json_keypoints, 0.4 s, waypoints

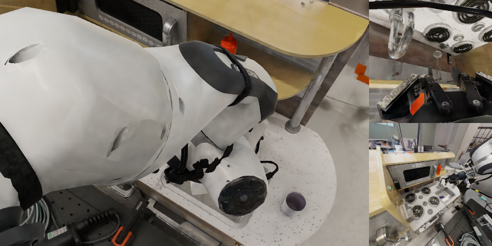R 596 -125 230, 57 50 -65, -66 75 -1, 40. Camera 232 -315 913, 40 28 -87, 57 -82 0
{"arm": {"points": [526.6, -184.9, 307.8, 615.5, -147.3, 230.5, 575.5, -102.3, 229.8]}}

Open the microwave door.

{"arm": {"points": [548.0, -103.5, 399.0, 629.2, -55.5, 318.9, 583.6, -16.1, 319.0]}}
